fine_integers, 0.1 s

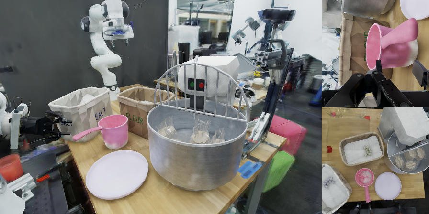R 246 242 153, 90 -30 -30, -34 -7 -94, 52. Camera 218 -506 508, 54 74 -40, 80 -60 -4
24577,24234,15263,-13945,16244,-13454,5161

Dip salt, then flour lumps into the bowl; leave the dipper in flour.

25325,22988,14388,-13707,15482,-13095,5213
